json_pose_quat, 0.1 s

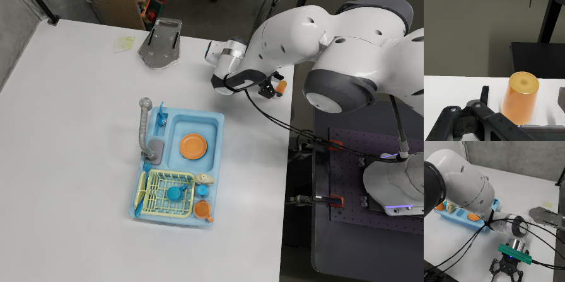R 306 -365 33, -90 2 -44, 1 100 1, 80. Camera 513 174 829, 5 -31 -95, -99 -15 0
{"arm": {"position": [0.306, -0.365, 0.033], "rotation": [0.528, -0.002, -0.849, -0.010], "gripper": 0.080}}

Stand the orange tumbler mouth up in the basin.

{"arm": {"position": [0.305, -0.369, 0.032], "rotation": [0.517, -0.002, -0.856, -0.001]}}
